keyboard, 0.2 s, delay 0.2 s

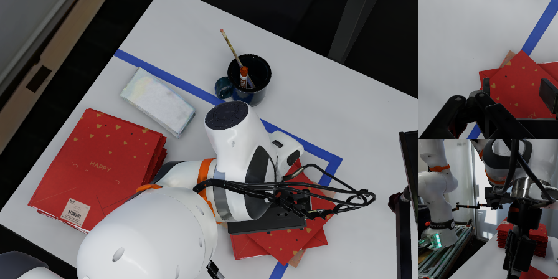R 146 1076 293, 35 90 -26, -93 36 -1, 62. Camera 1251, 0 91 40, 100 0 0

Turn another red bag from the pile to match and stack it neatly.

> d19 f12 s6 i2 e6 l2 x1
